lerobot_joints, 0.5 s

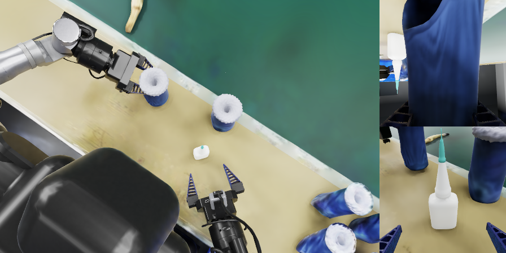R joints 12 -63 44 -124 -41 -11 -106, 254 -90 77, 62 74 -26, 77 -64 0, 103. L joints -19 69 -27 -90 138 56 4, 375 184 136, 22 -85 -48, 97 24 2, 53. Camera 149 -102 1029, 19 14 -97, 56 -83 -1
{"right_j1.pos": 12.0, "right_j2.pos": -63.3, "right_j3.pos": 44.1, "right_j4.pos": -124.0, "right_j5.pos": -40.8, "right_j6.pos": -11.2, "right_j7.pos": -105.9, "right_grip.pos": 99, "left_j1.pos": -19.4, "left_j2.pos": 69.2, "left_j3.pos": -26.6, "left_j4.pos": -89.7, "left_j5.pos": 137.7, "left_j6.pos": 56.4, "left_j7.pos": 4.2, "left_grip.pos": 52}

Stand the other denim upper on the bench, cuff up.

{"right_j1.pos": 12.0, "right_j2.pos": -63.3, "right_j3.pos": 44.1, "right_j4.pos": -124.0, "right_j5.pos": -40.8, "right_j6.pos": -11.2, "right_j7.pos": -105.9, "right_grip.pos": 100, "left_j1.pos": -18.8, "left_j2.pos": 62.5, "left_j3.pos": -25.9, "left_j4.pos": -81.1, "left_j5.pos": 139.7, "left_j6.pos": 60.5, "left_j7.pos": 10.4, "left_grip.pos": 12}
